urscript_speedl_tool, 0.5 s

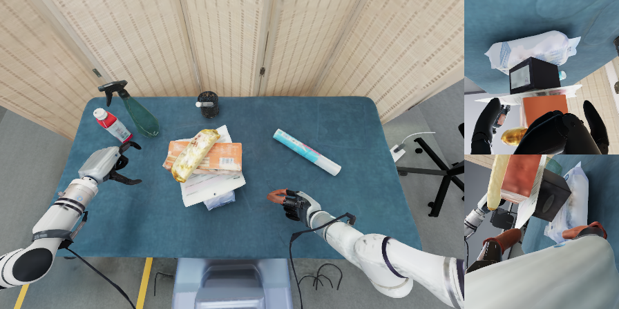R 111 590 112, -90 20 38, 32 90 29, 51, tips 18 80 131, 16 128 147, 1 78 88, -14 83 75, -29 89 63. L -300 553 203, 77 61 18, -14 -12 98, 94, tips 35 71 136, 45 152 142, 46 79 85, 56 80 67, 67 77 50. Camera 761, -2 92 39, 100 2 0

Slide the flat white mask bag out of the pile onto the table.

speedl(in_tool([-0.003, -0.015, 0.070, 0.03, 0.16, 0.40]), a=5) # right
rq_move(133) # right
set_thumb([0.000, 0.000, 0.000]) # right
set_index([0.000, 0.000, 0.000]) # right
set_middle([0.000, 0.000, 0.000]) # right
set_ring([0.000, 0.000, 0.000]) # right
set_little([0.000, 0.000, 0.000]) # right
speedl(in_tool([-0.042, 0.031, 0.051, 0.07, -0.04, -0.11]), a=5) # left
rq_move(0) # left
set_thumb([0.000, 0.000, 0.000]) # left
set_index([0.000, 0.000, 0.000]) # left
set_middle([0.000, 0.000, 0.000]) # left
set_ring([0.000, 0.000, 0.000]) # left
set_little([0.000, 0.000, 0.000]) # left
